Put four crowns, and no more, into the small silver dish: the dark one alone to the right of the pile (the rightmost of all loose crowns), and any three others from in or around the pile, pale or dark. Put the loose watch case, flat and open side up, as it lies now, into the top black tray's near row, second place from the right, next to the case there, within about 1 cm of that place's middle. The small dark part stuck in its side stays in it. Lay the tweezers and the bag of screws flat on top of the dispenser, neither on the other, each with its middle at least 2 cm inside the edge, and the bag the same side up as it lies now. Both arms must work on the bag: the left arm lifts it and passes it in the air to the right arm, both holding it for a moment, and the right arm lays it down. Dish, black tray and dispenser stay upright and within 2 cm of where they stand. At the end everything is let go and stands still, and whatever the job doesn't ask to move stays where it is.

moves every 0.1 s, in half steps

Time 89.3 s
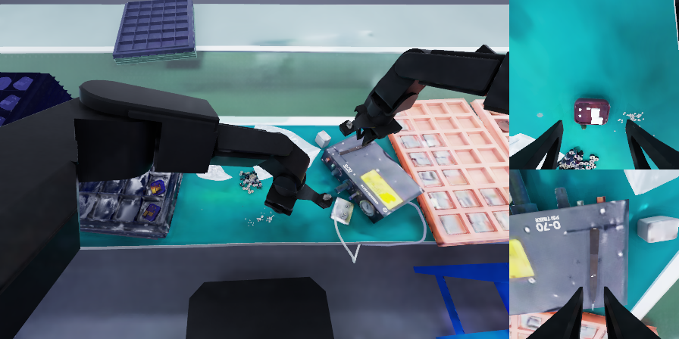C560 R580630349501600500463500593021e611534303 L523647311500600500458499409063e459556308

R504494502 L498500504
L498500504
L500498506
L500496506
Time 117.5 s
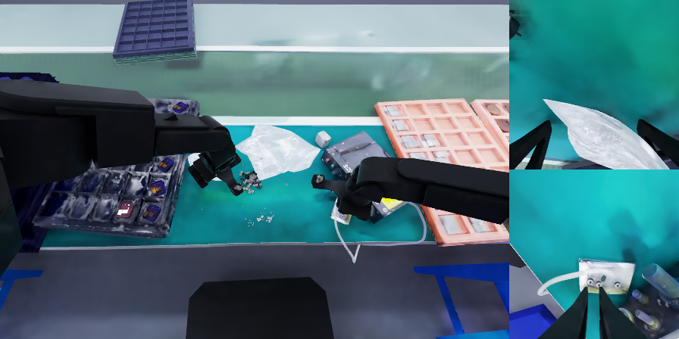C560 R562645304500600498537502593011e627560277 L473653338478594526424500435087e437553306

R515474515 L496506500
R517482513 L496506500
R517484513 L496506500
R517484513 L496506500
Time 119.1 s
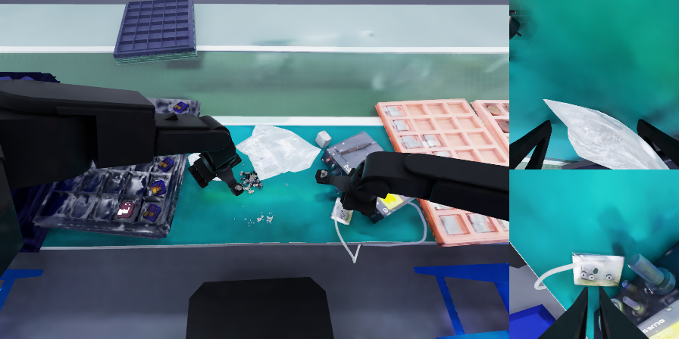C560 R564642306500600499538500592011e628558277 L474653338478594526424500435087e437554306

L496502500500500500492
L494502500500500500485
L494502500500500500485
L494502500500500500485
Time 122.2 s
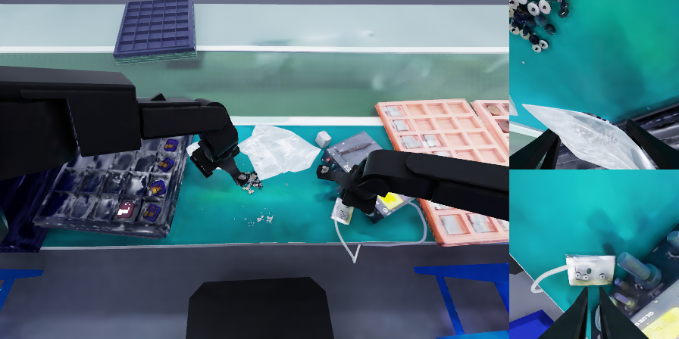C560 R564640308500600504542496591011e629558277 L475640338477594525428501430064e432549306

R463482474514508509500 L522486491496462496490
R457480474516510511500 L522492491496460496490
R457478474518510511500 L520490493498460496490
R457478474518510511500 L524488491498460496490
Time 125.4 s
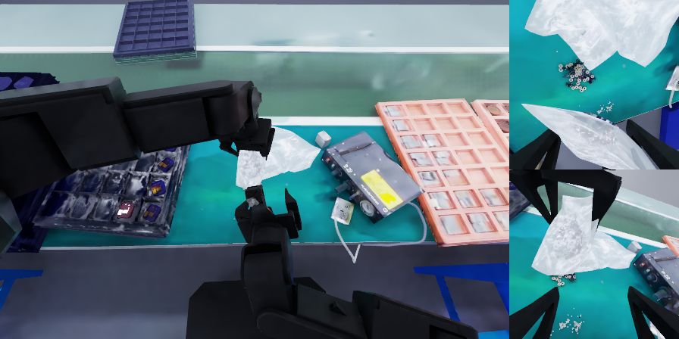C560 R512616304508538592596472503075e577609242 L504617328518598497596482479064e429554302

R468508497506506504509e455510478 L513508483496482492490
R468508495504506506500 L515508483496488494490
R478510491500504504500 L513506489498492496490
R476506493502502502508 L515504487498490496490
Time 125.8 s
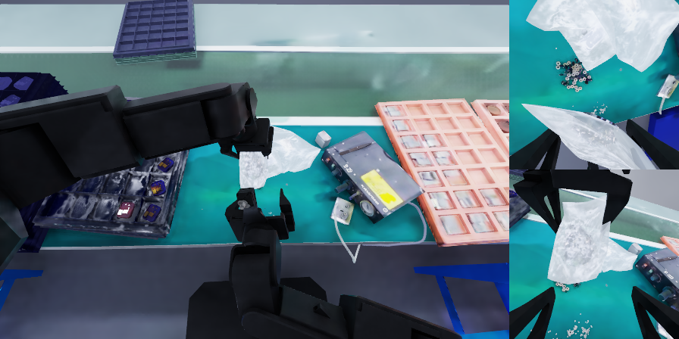C560 R509617305511534593596473499081e571611240 L504617328521598499597479489064e428558300

R476504495504504504508 L515506485498486494490
R470504497504504506505 L517506483496486492490
R474502495 L515508483496492494490
R480502493 L513506487
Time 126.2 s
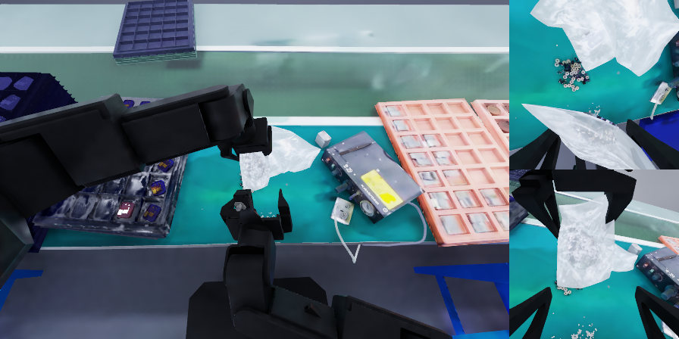C560 R507617305513531594597475495087e568611240 L504617327524597501597476497064e428561299

R484500493 L513506489
R484498493 L511506488
R484498493 L511506488
R484498493 L511506488
R486498493 L510506490
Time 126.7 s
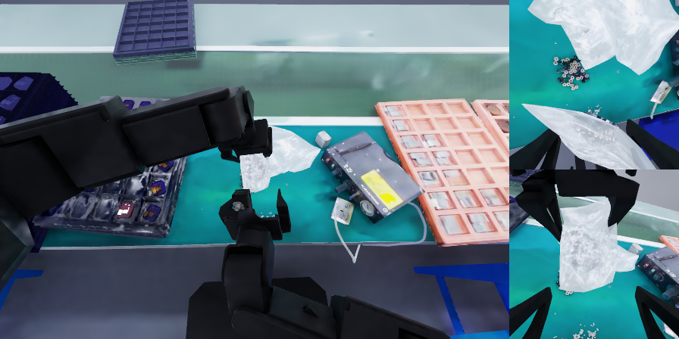C560 R507617305513532594597476495087e568611240 L505618326524597500597476497064e428562298

R490500494 L510502494
R494500496 L506500498
R496500496
R498500496
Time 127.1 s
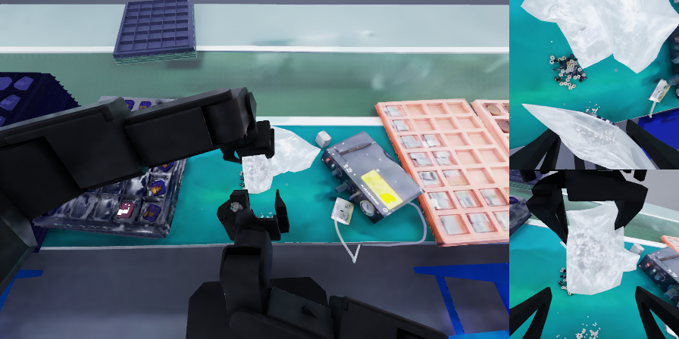C560 R506617305512532594597476496087e567611240 L506618326524597500597476497064e429562298

hold
hold
hold
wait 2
R499506518
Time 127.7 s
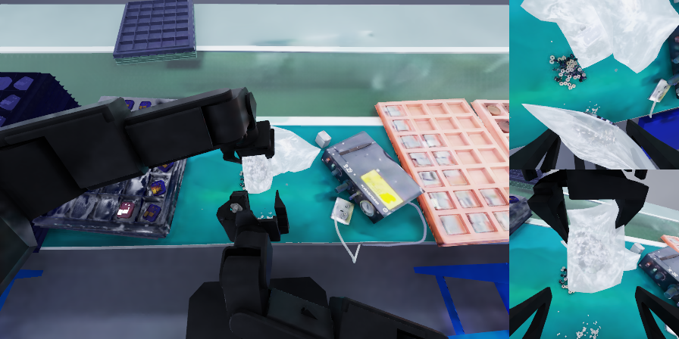C560 R506618305512533594597476496087e567611240 L506618326524597500597476497064e429562298

R500512536
R502510548
R504502550
R504504540e497496520
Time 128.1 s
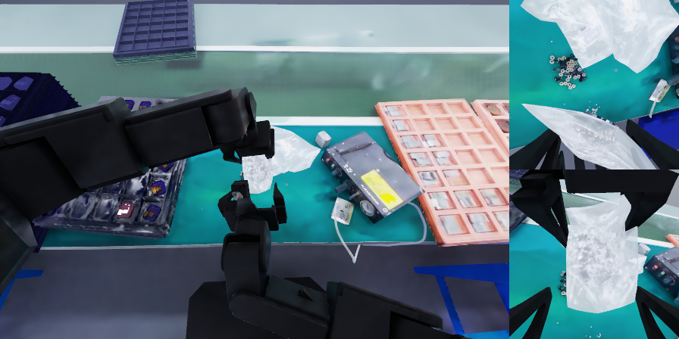C560 R505620311511533594597476497087e567610246 L506618326524597500597476497064e429562298

R505504528e498498508
R511504527
R509504524
R509498528
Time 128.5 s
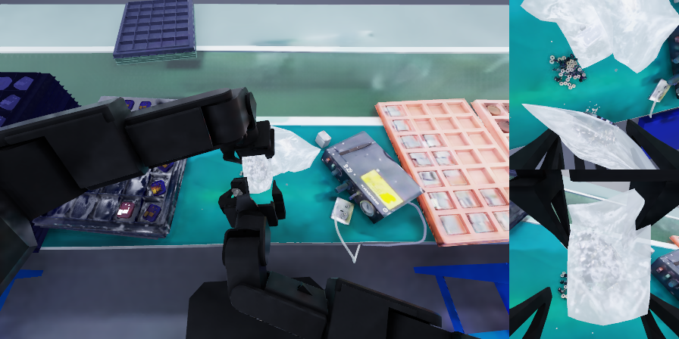C560 R505623314511533594597476498087e566610247 L506618326524597500597476497064e429562298

R509496530
R509496530
R509498528
R509496522e496498502
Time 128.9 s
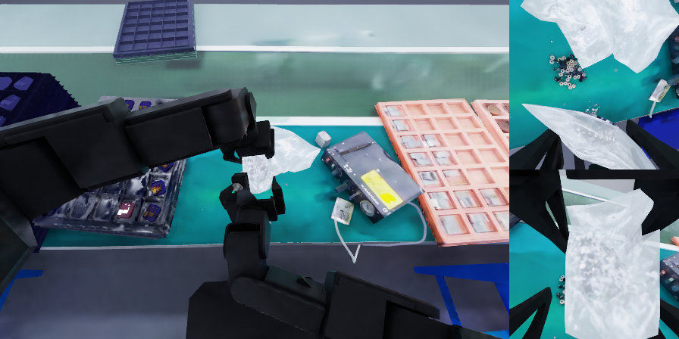C560 R505623317510533594597476498087e566609249 L506618326524597500597476497064e429562298

R509494516e496500498
R510494510500504500492
R506500504500504500492
R508496506500504500485
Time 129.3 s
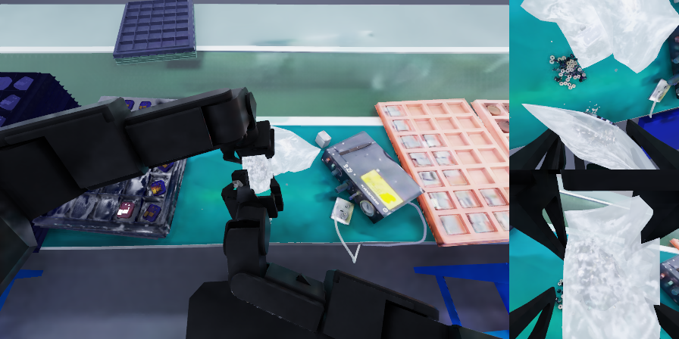C560 R505622318511532594597476497077e566609249 L506618326524597500597476497064e428562298

R506500506498502500485
R506496504502502500485
R502498502500500500485
R500500500500500500485
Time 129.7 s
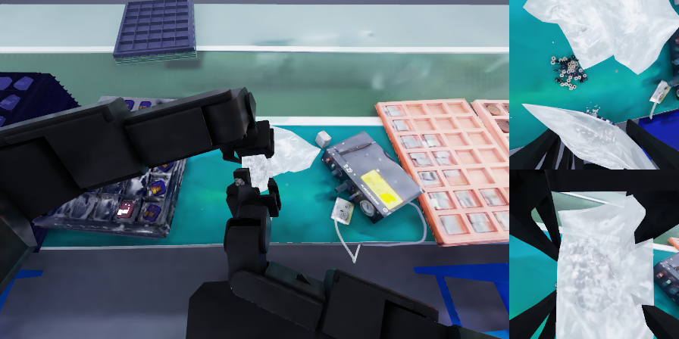C560 R506622319513532594597476495063e566609249 L505618326524597500597476497064e428562298

R500500500500500500485
R500500500500500500492
R500498500500500500492
R500500500500500500492
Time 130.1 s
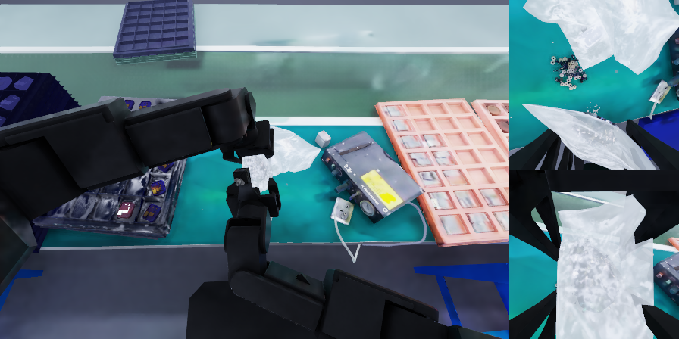C560 R506622319513532594597476495063e566609249 L505618326524597500597476497064e428562298

hold
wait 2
L500500500500500500526
L500500500500500500526
L500500500500500502519
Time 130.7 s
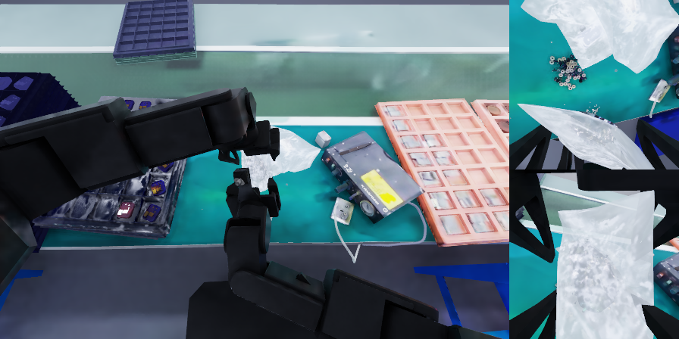C560 R506622319512532594597476495063e566609249 L506618326525597500597475496087e428562298

hold
hold
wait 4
L492476500
L486452499
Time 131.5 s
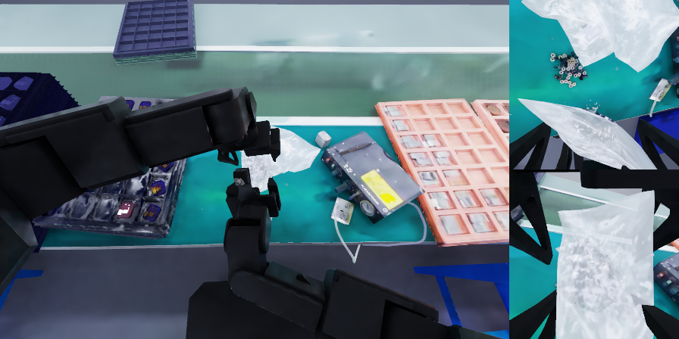C560 R506622319512532594597476495063e566609249 L505618325524597499597476498088e429562299

R520500501498496500490 L476428501
R540500500494492502490 L466420498
R558496501496492502490 L456430498
R570494499496492502490 L446448496
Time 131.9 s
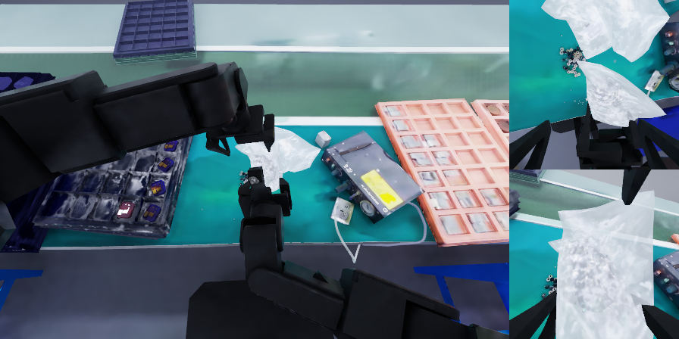C560 R513624319509537592597477500063e575608249 L501605324523597499597477496088e423553300

R570492497494488504490 L439458487
R578490498494488504490 L427466483
R582490498494488504490 L435472487
R578488500494488504490e599464485 L450474490
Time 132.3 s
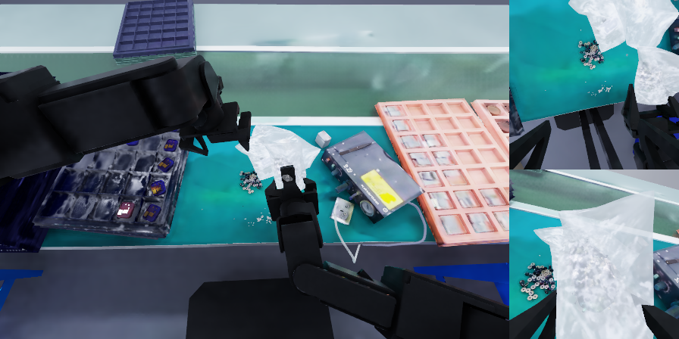C560 R526625318499544590597480511063e593603249 L489601321523597499597477497088e413550296

R580486500494488504490e597460480 L459480488
R588490500492492504490 L470484495
R590490498494490502490 L484488499
R586486502494490504490 L496490500
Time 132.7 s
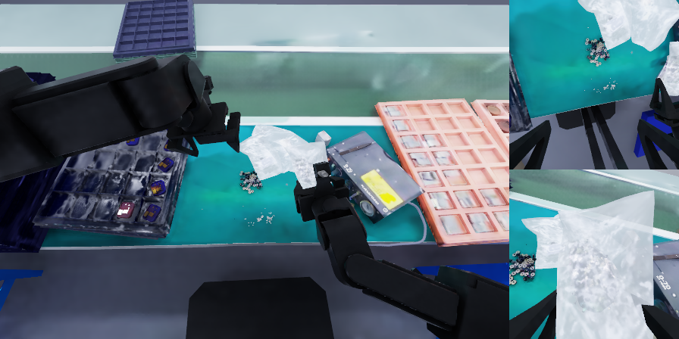C560 R540626318490550586597485520063e611595246 L485600320523597499597477496088e409548293

R588488500494490502490 L496490500
R586488500494490502490 L494492502
R588488500494492500490 L494496502
R588488500494492500490 L496496502
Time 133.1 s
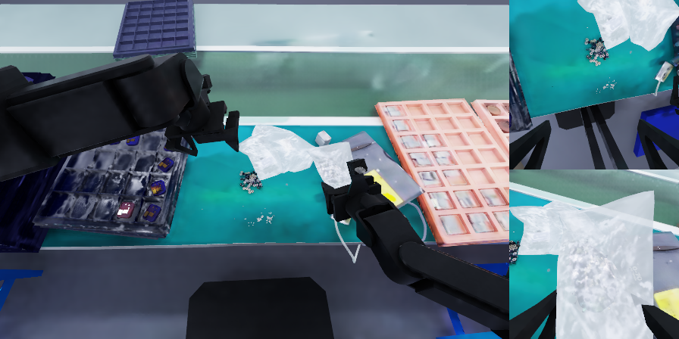C560 R553626317483554582595489527063e625584243 L485599320524597499597476496088e408548293

R586490502494490502490 Le498488502
R588490502494490500490
R590492502492490498490e559418477 L496498506
R592494502492490498490e553418478 L498506498
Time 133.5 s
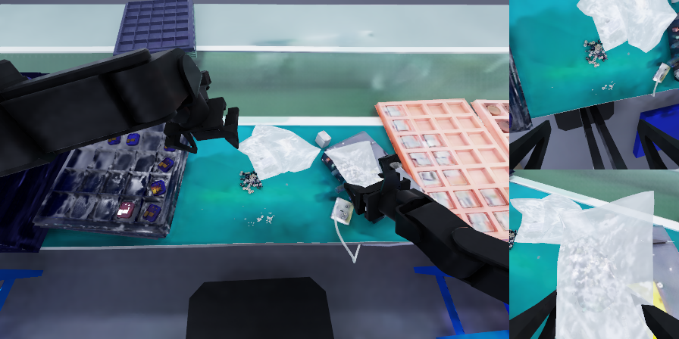C560 R568625316471559576592496538063e638567239 L485598320525597500597475496088e408547293

R596498502492494498490 L500506496
R598504505492492496490 L500506496
R592508506492490498490 L500504496
R588512504490494496490
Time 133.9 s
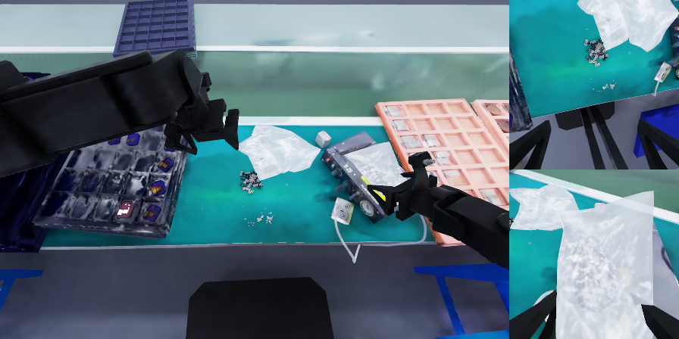C560 R582626316464563569589501546063e645554238 L485598320524597500597476496088e408547293

R564506505494498494490
R542514506
R526522503
R528528503
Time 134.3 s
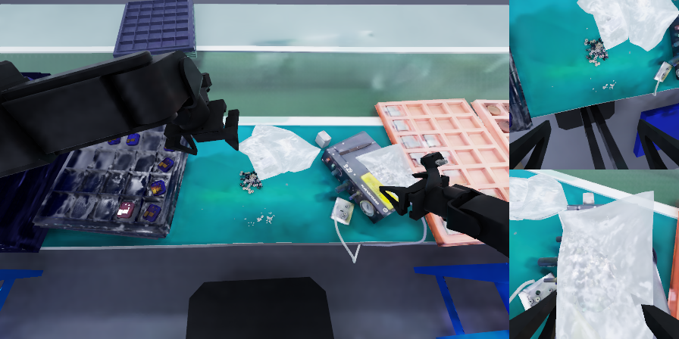C560 R589629317464564568589500546063e646550238 L485599320524597500597476496088e408547293

R518520501
R504520498
R496520498
R494522496
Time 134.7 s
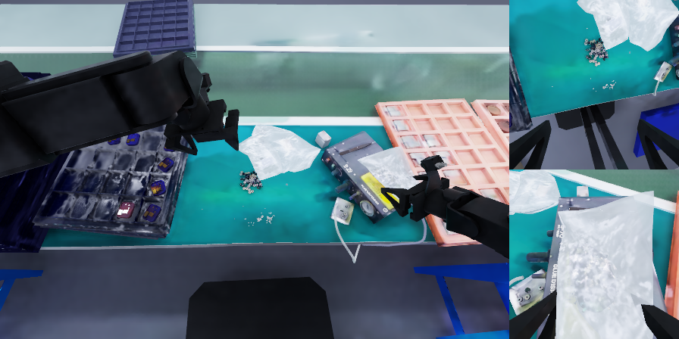C560 R591632317465564568589499546063e646552238 L485599320524597500597476496088e408547293

R496520496
R498518498
R496518498
R496514500
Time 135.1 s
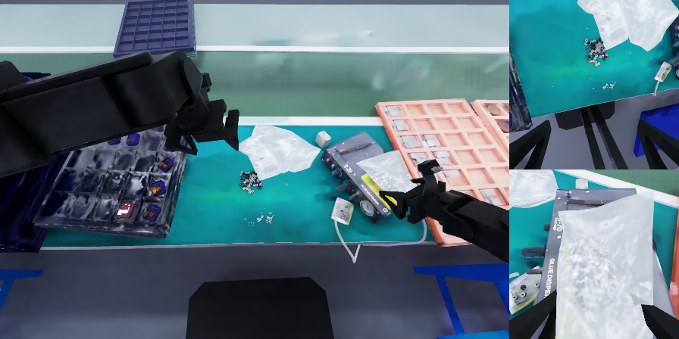C560 R592636317466565568589499545063e645554238 L485599320524597500597476496088e408547293

R494508500
R494502502
R494500502500498502524
R494500502500498502524
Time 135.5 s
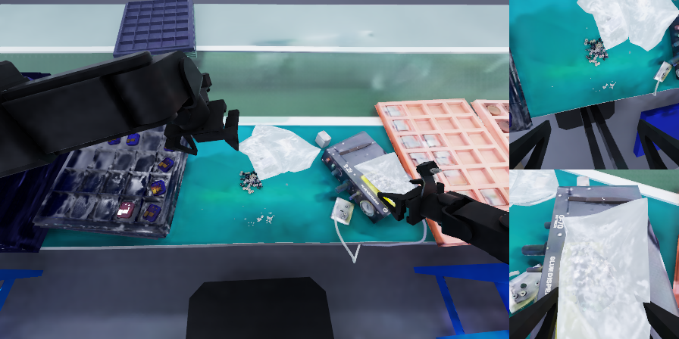C560 R591636316465565568589500546075e645554238 L485599320524597500597476496088e408547293

R496500504500500500518
hold
R494500500
hold
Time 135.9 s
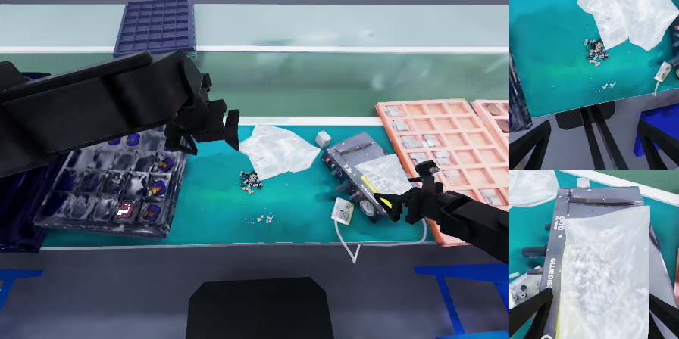C560 R591636317465564568589500546085e645554238 L485599320524597500597476496088e408547293

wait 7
R500478498
R500458498
R501428482
R516410467
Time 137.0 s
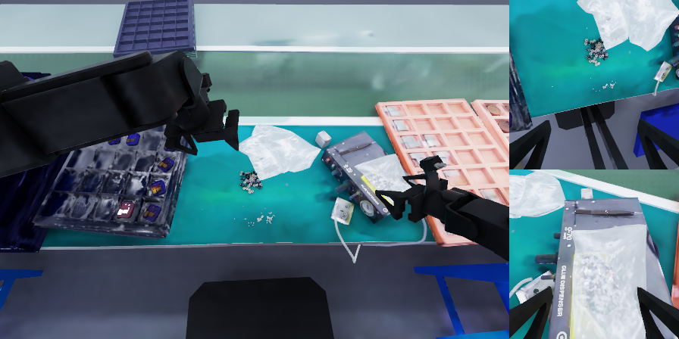C560 R590629315465564568589501545085e646550238 L485599320524597500597476496088e408547293

R514420459
R504438460
R499464478
R504482490
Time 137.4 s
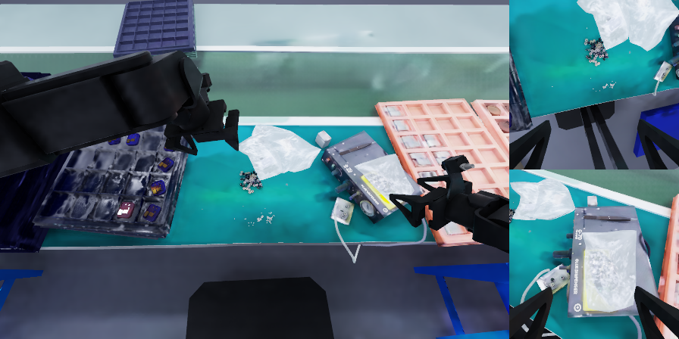C560 R590620309464564567589501546085e650538237 L485599320524597500597476496088e408547293

R508490500
R510492500
R510492500
R510494500
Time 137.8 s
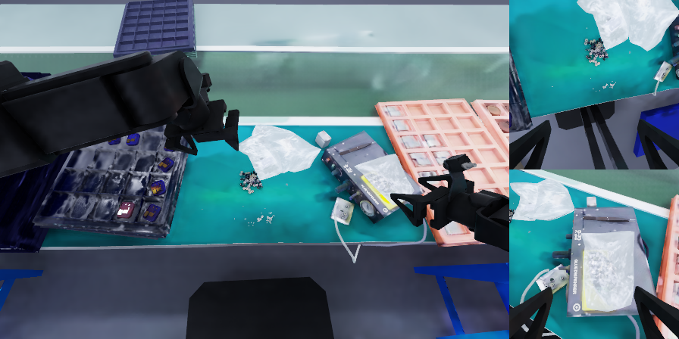C560 R591620309465564568589500546085e650538237 L485599320524597500597476496088e408547293

R506496500
hold
hold
hold
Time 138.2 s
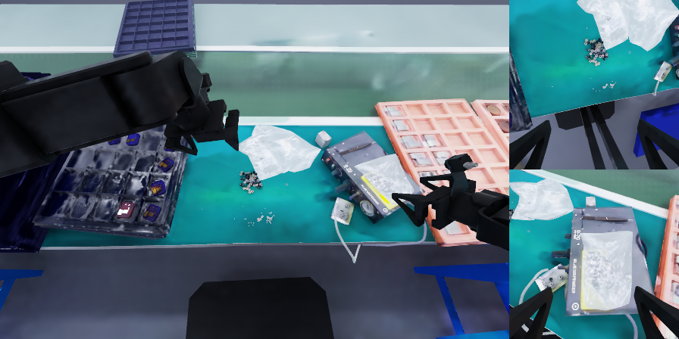C560 R591619309465565568589500546085e650537237 L485599320524597500597476496088e408547293

hold
hold
hold
hold
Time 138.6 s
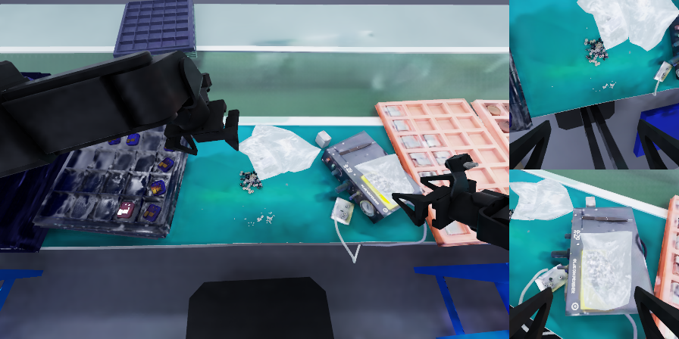C560 R591619309465565568589500546085e650537237 L485599320524597500597476496088e408547293

hold
hold
hold
hold
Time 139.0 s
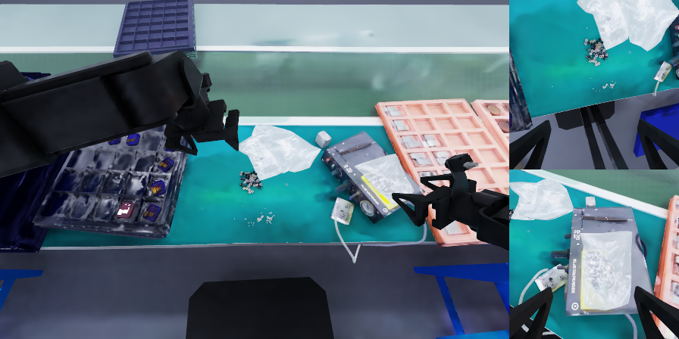C560 R591619309465565568589500546085e650537237 L485599320524597500597476496088e408547293

done
